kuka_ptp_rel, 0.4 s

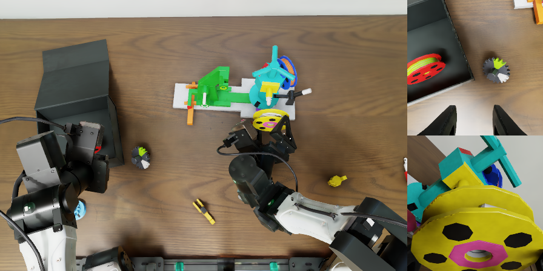R joints 49 93 28 39 64 -30, 330 -107 158, 94 -30 -18, -4 -60 80, 84. L joints 16 53 51 -56 15 23, 235 277 210, 56 -9 -82, -17 -99 0, 27. Camera 42 40 915, 33 2 -94, 0 -100 -2

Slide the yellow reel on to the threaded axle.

R: PTP_REL {A1 -0.64, A2 11.18, A3 -0.15, A4 19.66, A5 0.15, A6 -13.46}
R: GRIP(43.1)
L: GRIP(27.6)
